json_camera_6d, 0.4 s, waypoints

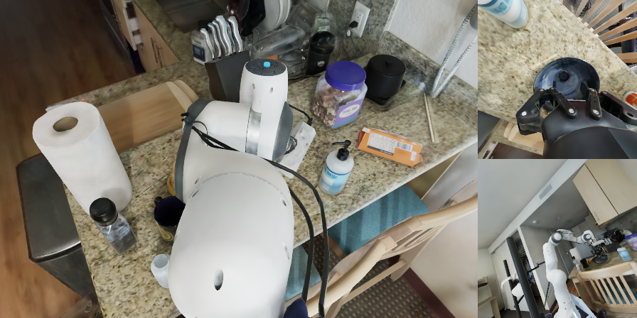R 44 56 835, 0 62 78, -48 69 -55, 62. Camera 788, 0 -61 -79
{"arm": {"position": [0.044, 0.056, 0.835], "rotation": [0.878, 0.373, -0.299, -0.478, 0.687, -0.547], "gripper": 0.062}}

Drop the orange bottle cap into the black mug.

{"arm": {"position": [0.048, 0.094, 0.888], "rotation": [0.878, 0.375, -0.299, -0.479, 0.690, -0.542], "gripper": 0.062}}
